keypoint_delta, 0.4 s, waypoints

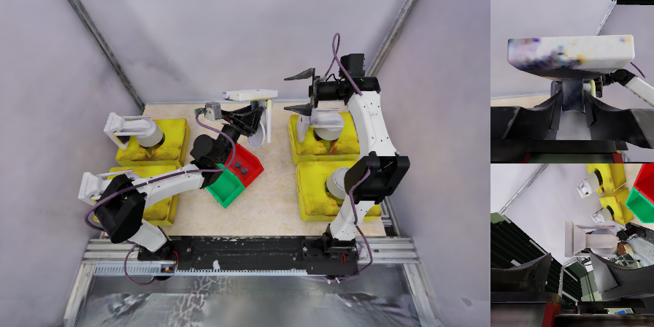R 119 472 515, -95 21 22, 5 82 -57, 81. L 12 487 470, 48 -43 76, 59 -48 -65, 40. Camera 857, -3 87 49, 100 3 0

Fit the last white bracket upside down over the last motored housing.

R500500499499495501499502496 L499496498478513521526474470
